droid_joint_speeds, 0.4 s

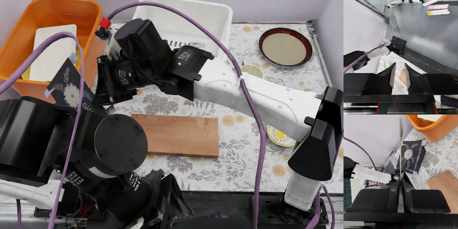R joints 61 107 102 -26 -19 37, 190 194 281, 12 87 -48, 63 -44 -64, 3. L joints -95 69 93 -63 24 62, -69 4 360, -46 -66 -59, -36 75 -56, 26. Camera -118 8 775, 48 2 -88, 3 -100 -1

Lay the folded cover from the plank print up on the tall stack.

[-0.03, 0.68, 0.55, 0.17, -0.28, 0.51, 1.00, 0.00, 0.00, 0.00, 0.00, 0.00, 0.00, 0.72]
